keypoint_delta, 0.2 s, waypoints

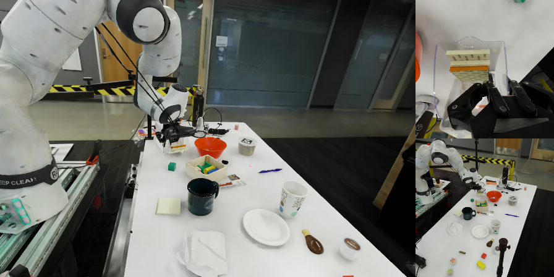R -168 469 942, -19 92 33, -86 0 -50, 24. Camera 531, 4 40 91, 100 -9 0

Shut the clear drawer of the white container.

R502477491504500502496499497
